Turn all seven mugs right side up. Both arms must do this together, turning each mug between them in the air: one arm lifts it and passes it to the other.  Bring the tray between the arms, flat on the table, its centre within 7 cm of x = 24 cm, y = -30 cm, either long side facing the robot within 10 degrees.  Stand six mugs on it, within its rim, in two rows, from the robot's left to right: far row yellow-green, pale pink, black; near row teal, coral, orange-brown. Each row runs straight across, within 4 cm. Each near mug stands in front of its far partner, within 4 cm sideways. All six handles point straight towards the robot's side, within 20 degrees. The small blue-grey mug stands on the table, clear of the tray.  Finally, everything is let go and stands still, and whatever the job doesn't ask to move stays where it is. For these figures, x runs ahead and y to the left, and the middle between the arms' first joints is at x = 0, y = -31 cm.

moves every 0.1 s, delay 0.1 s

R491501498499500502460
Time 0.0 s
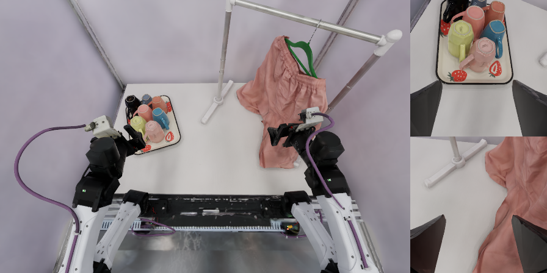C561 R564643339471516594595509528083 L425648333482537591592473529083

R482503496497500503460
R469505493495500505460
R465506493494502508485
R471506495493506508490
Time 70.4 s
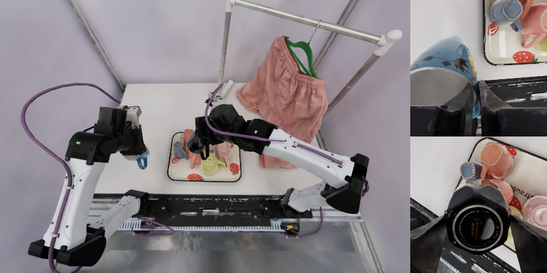C561 R495645332442559556582540542078 L440654321512587548599486500006

R510494508493505520490 L535507490491504506495
R511494508493505520490 L537504490493505506495
R505494506494503516490 L526499493496502505495
R506493506494503517490 L526498493497502505495
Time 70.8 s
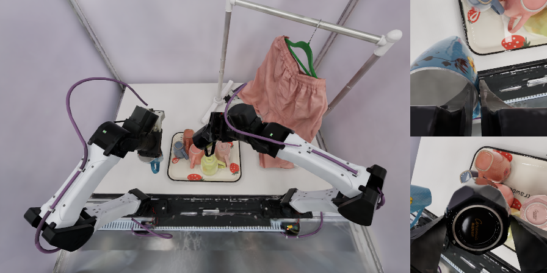C561 R503644335440553560579553532078 L454658318513592536599490488006

R508493507493504519490 L527498493497503505495
R512495508493504519490 L529498493496505505495
R518493510493506520490 L530510494494506506495
R517490510493506522490 L525520496493504508495
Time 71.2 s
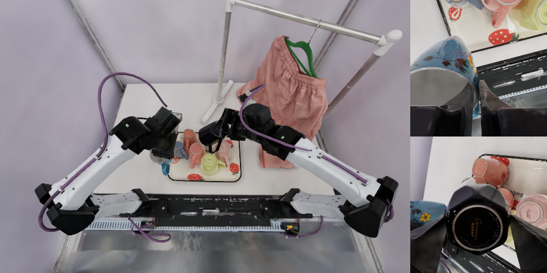C561 R511643338440547564574563523078 L464659317513594530598493480006

R512491508494504521490 L519521497495503507495
R511491508494503520490 L515528499495501507495
R510491508494502520490 L509535501495500507495
R511492508494502520490 L505542501494499509495
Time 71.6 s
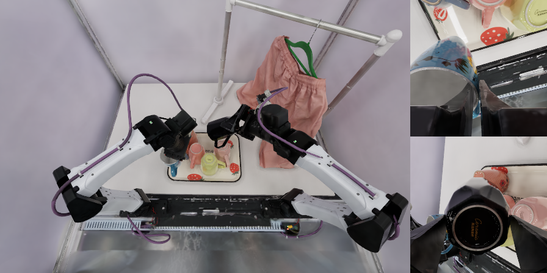C561 R520642342441540570565575512078 L471666317509597524597497475006

R504493505495500516490 L502545499495499507495
R494493501497497512490 L501542498498499505495
R486493499498494509490 L499535497
R486496499498494507490 L499521498
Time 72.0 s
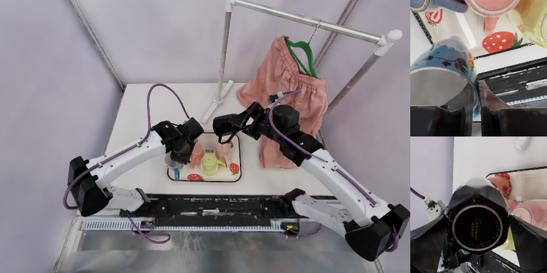C561 R526641344442536573558581506078 L472680317503598518597501475006

R487498499498494506490 L500516499
R487499499498494505490 L499515498
R489500499498494504490 L497518496
R491502500498496502490 L495513495499499503495
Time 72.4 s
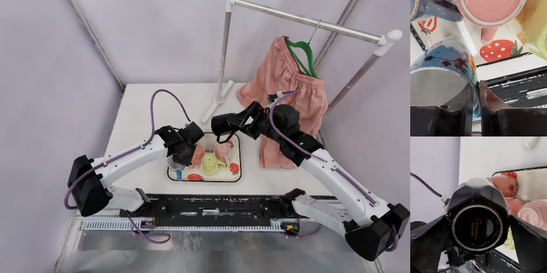C561 R524639344439534571554584507078 L473686318505598520597500475006

R495502499498497501490 L495511495499499503495
R498500499 L495510495499499503495
L494511494499499504495
L494511494498499504495
